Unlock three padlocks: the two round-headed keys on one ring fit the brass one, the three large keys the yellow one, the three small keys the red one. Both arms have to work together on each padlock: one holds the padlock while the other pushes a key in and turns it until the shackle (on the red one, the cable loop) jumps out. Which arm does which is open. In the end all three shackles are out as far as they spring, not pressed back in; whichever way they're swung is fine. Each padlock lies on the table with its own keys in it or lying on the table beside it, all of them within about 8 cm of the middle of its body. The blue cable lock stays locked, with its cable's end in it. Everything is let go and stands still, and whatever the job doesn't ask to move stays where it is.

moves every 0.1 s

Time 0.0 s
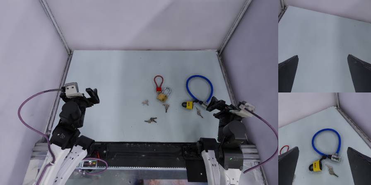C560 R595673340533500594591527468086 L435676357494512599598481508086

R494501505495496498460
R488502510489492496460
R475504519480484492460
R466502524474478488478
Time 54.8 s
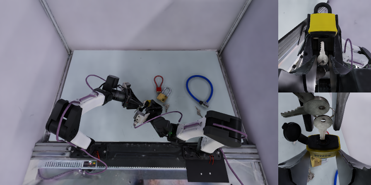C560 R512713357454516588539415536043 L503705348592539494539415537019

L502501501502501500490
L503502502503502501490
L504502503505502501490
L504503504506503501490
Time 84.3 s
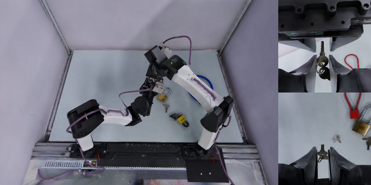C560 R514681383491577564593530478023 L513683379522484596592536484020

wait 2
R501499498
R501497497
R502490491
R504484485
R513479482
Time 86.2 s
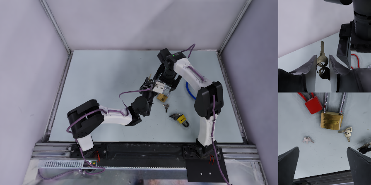C560 R535718384502599515585506448085 L513683379522484596592536485020

R509568494476508500500
R505550493485505501500
R502537493491504501500
R500522493495502501500
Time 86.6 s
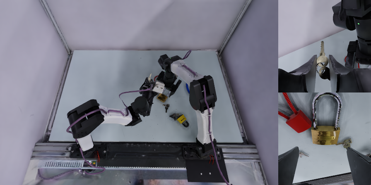C560 R537732385503600501583498444085 L513683379522484596592536485020

R500515493496502501500
R501512492496502500500
R502511490495502500500
R503511489495502499500
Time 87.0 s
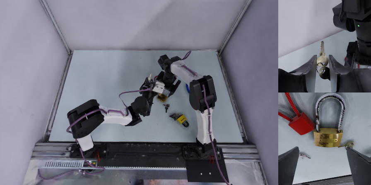C560 R537733385502600502582500443085 L513683379522484596592536485020

R503510489494502499500
R503508490495501499500
R502505493496501500500
R502503495
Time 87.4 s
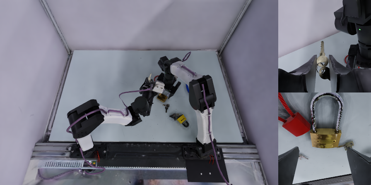C560 R537735383502600499582498443085 L513683379522484596592536485020

R502501497
R502501498
R502500499
hold
hold
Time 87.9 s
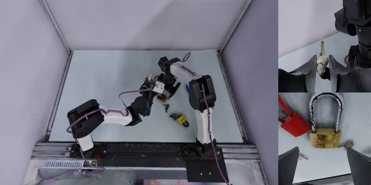C560 R537735383501600498582498443085 L513683379522484596592536485020

R502502498500500499483
R502505497500499500483
R502509497500499500487
R501510500
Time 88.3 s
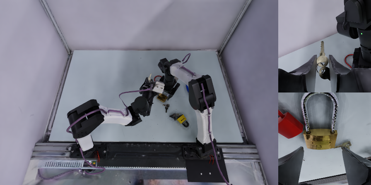C560 R538737380503600495582495443069 L513683379522484596592536485020

R499509504
R498506507504499501500
R498508506503499501500
R498509505503499501500
